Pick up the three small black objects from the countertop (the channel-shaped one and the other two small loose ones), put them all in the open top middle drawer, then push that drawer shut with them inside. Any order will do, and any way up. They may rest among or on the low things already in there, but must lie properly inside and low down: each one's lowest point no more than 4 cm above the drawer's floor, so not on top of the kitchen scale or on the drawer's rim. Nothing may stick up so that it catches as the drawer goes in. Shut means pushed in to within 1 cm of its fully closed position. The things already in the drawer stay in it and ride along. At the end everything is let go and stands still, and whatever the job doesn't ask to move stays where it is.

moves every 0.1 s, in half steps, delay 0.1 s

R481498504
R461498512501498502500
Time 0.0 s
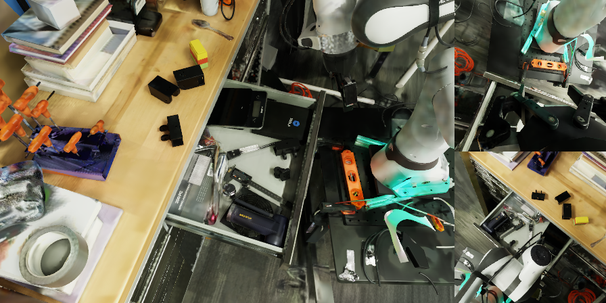C559 R572660383531593483508480402085e658555361

R418494524502496506500
R382488533503494508500
R348486541503490510500
R328486547503488510500
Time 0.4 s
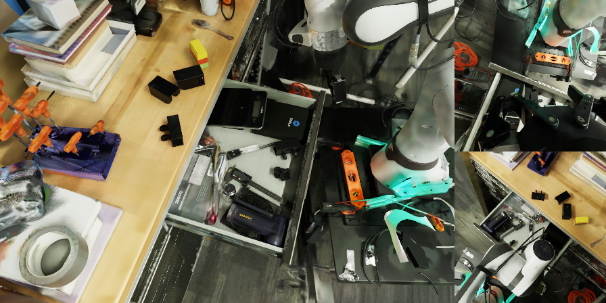C559 R561659387527595487511483402085e650552363

R316488551501486512500
R311490552501486512500
R310492553502486513500
R311492555504484515500
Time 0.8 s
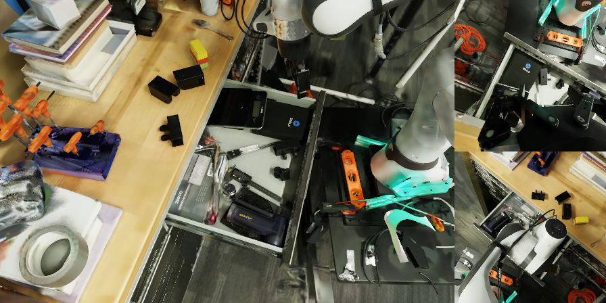C559 R536657394520598491518488402085e630548367

R311492555504484515500
R311490552505484516500
R310492553503484518500
R308494554503484518500
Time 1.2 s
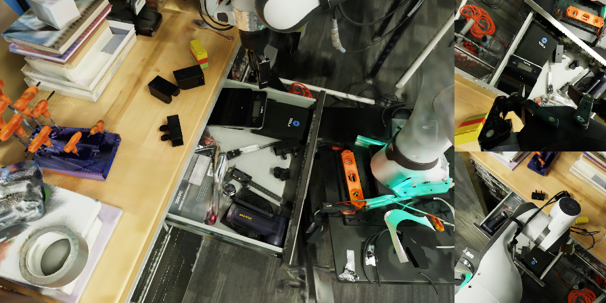C559 R511656401512599496527493404085e611549368

R310496553505484516500
R311498555504486515500
R324500549504488512500
R339500546503490510500
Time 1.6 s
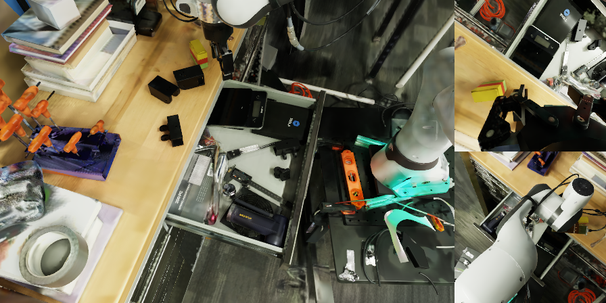C559 R486655408504600499533498406085e593553369

R372500539502492509500
R400500533499494506500
R435496524498496504500
R460492517
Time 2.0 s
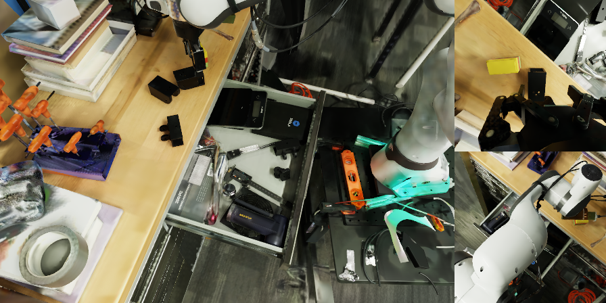C559 R471656412501600502536501407085e581559370

R479490508
R487488502
R491488502
R491490502
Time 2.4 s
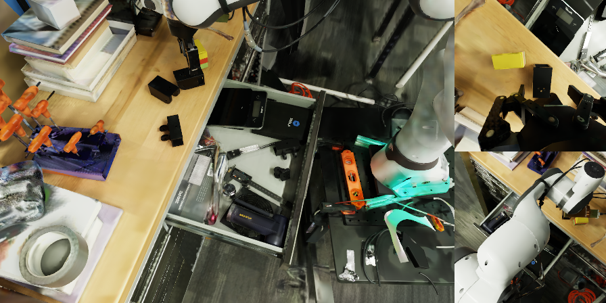C559 R469656413501600502536501407085e578561370

R492492503
R494496502
hold
hold
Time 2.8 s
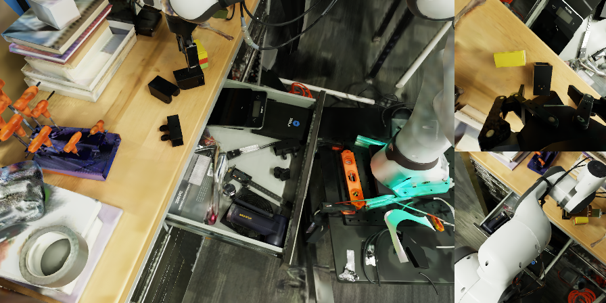C559 R468655413500600500537500407085e578561371

hold
hold
hold
hold
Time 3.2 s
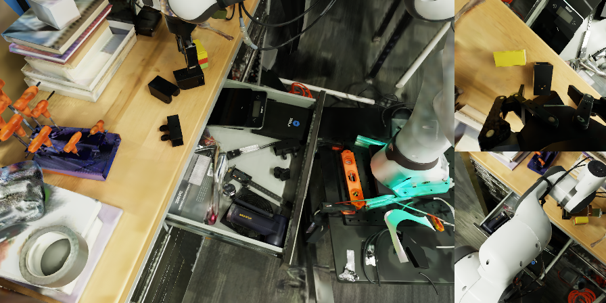C559 R468655413500600500537500407085e577562371

hold
R502520499
R499540498
R499568498500502500500
R497588500
R498584501
R498572501502502503500
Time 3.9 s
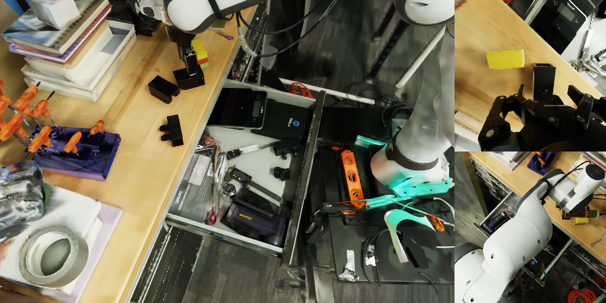C559 R468665413502600500536499407085e574564371

R498544501
R500520500
R502506499
R502502499499502506500
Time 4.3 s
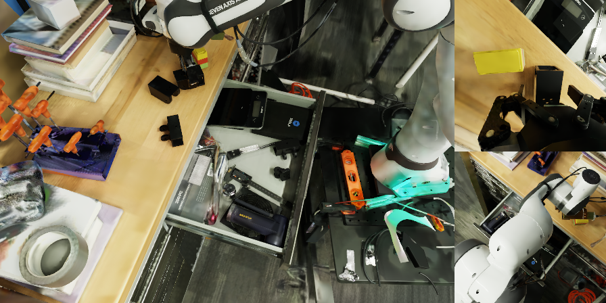C559 R468670413503600500536499407085e572565371

R502502499499502506460
R503502500501502504460
R504502499501502504460
R508500497500500503460
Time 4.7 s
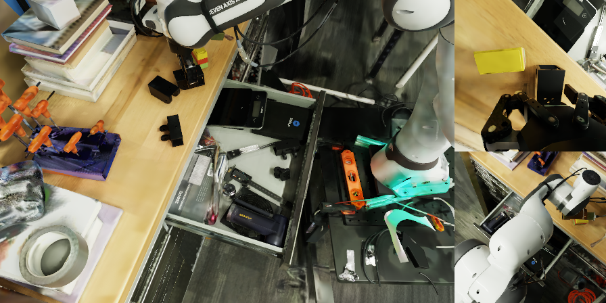C559 R467671414501600500535500406065e572565371

R506496495500500503460
R506494495500500500460
R505494496500500500460
R503496500500500500460
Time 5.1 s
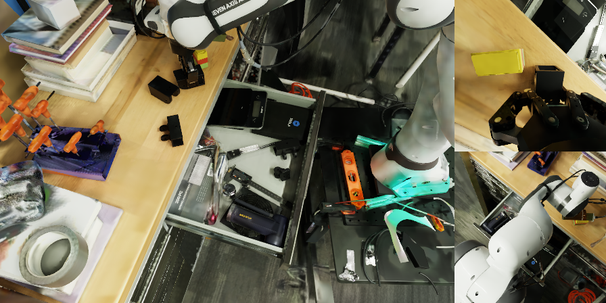C559 R468671413500600500535500406045e573565371

R501500502500500500460
R500500503502500499460
hold
hold
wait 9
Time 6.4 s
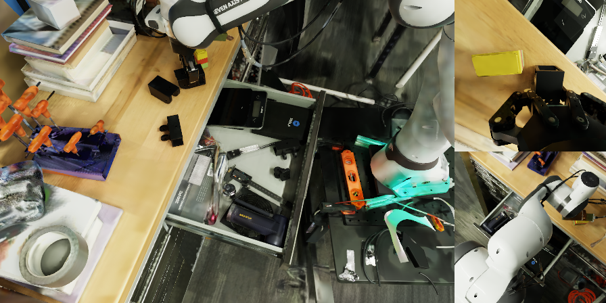C559 R468670413500600500536500407045e573564371

hold
hold
hold
hold
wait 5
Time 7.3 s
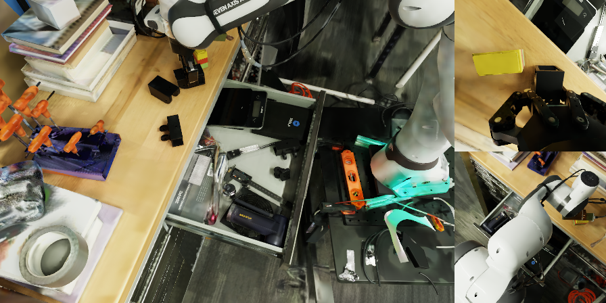C559 R468670413500600501535500406045e573564371

hold
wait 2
R502480499
R502458499
R505422496
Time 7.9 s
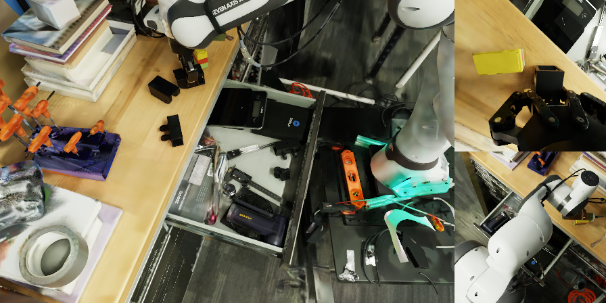C559 R467669413501600501535500406045e574564371

R510392493
R536390471498514501490
R558402451498524501490
R593438418498548501490
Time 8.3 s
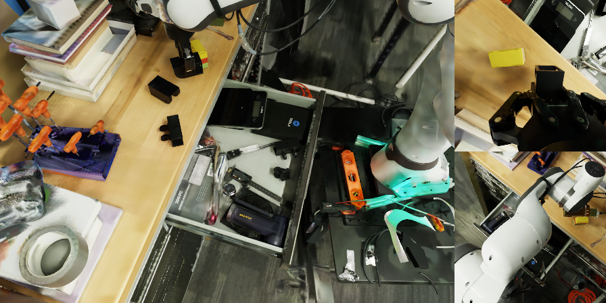C559 R468655411501600501530501405045e579561370

R622470393498566501490
R643500378498580501490
R650514373498584504490
R633550390498566507490
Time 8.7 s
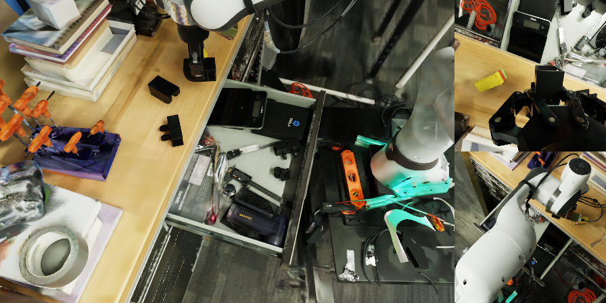C559 R482651396504600501492502400045e591554367

R614578409499544508490
R581620442499524508490
R555650466498512507490
R534654482499504506490
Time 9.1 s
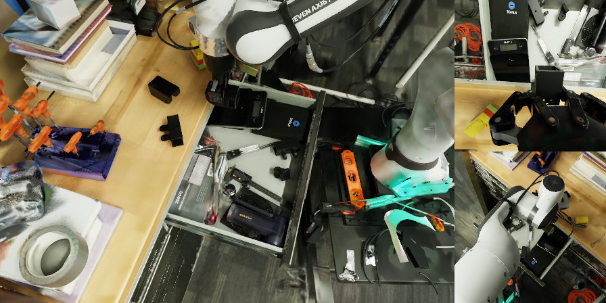C559 R494662387503600501475501403045e600550366

R520646490
R508614491
R503586490495502504490
R502550489494502505490
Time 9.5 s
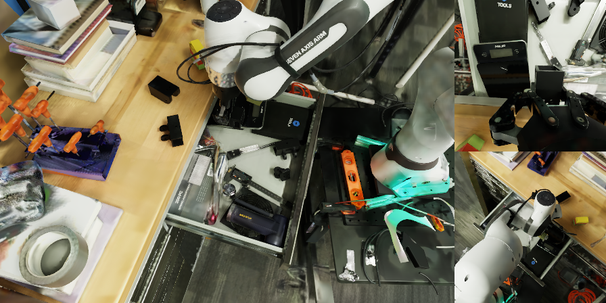C559 R497684386503600503474503404045e593552365

R502524489495502506490
R502508489495500506490
R504502489495500506490
R504500489495500506490
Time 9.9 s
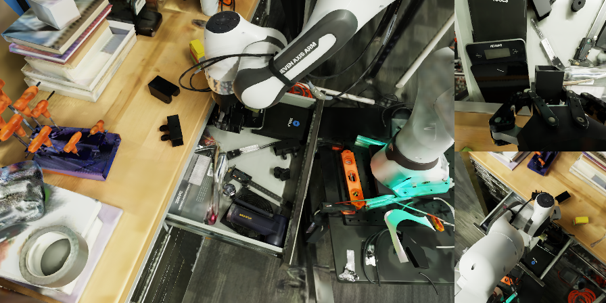C559 R496687386503600503473503404045e590554365

R504500489494500505490
R507500490494498505490
R508500494
R509498498
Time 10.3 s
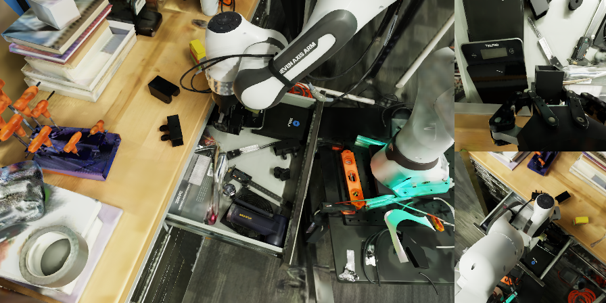C559 R496688385501600500473501404045e590554365

R507496500
R506494501
R503496500
hold
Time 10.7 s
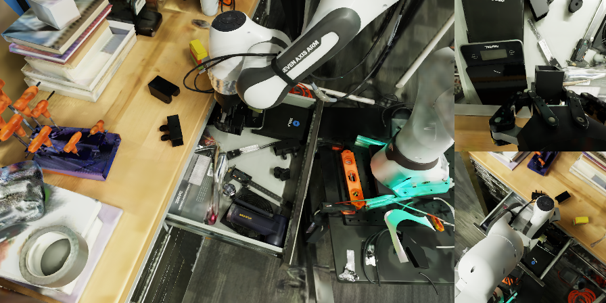C559 R497687385500600500473500404045e592553365

hold
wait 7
R494522502502498499490
R490542503502494499490
R488566501502494499490
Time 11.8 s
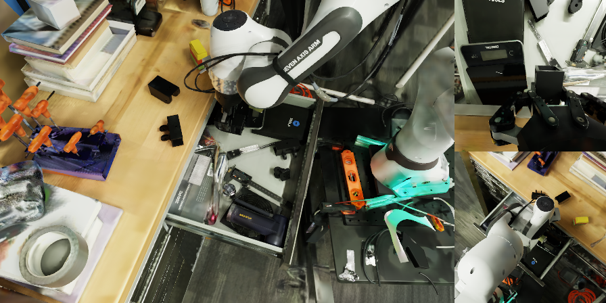C559 R497688385500600500474500403045e590554365

R490584503
R491588504
R491584504
R491568504
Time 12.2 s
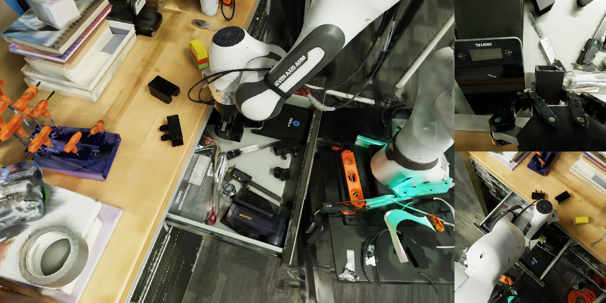C559 R497700385501600500476500403045e584557364

R490554503
R488532504
R487516502
R487506502500498500514
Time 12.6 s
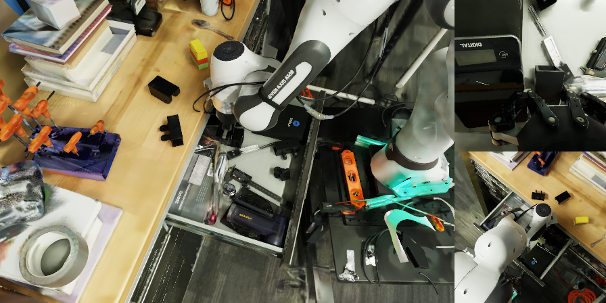C559 R498706385501600500476500403045e579560364

R487506502500498500511
R487506502500498500511
R487506502501500502507
R490504503
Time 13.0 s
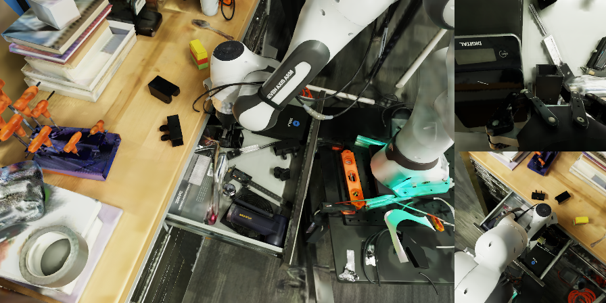C559 R497706385501600500476500403056e579560364

R491504502
R496502501
hold
hold
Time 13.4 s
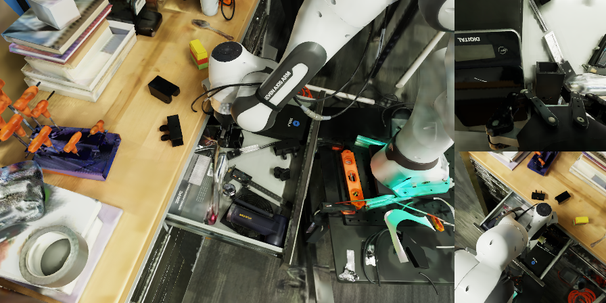C559 R496707385500600500476500403056e578560364

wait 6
R502478499
R502458499
R502416499
R506378498
R510340500500500497528
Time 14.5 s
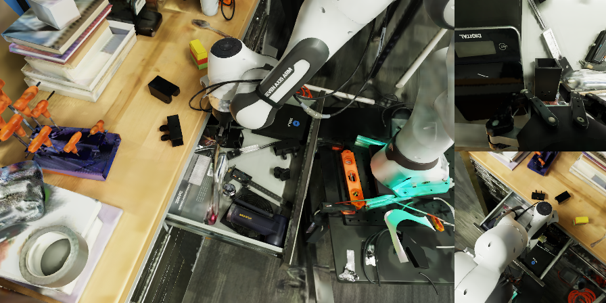C559 R494700385499600500476499403056e582558365

R514318502502500496528
R512312506502506496526
R509314508502512496518
R484342519504522495510
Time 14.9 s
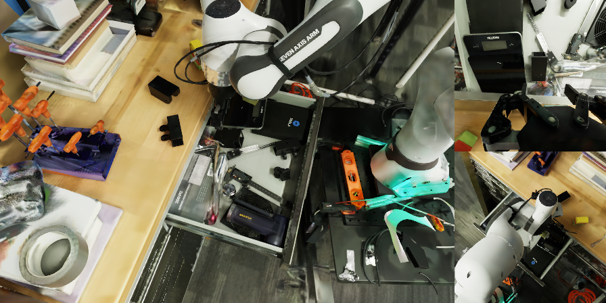C559 R492674385498600498474498403083e595552365

R460368527504528495500
R420414543505532494500
R384450555506534491500
R357484562504534489500
